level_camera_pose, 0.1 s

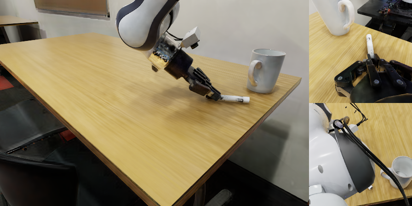R 177 257 533, 78 59 -19, -23 0 -97, 16. Camera 276, 0 47 88, 100 1 0
R544564383578559481477500403016

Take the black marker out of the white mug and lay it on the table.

R544564383579559481476500403000
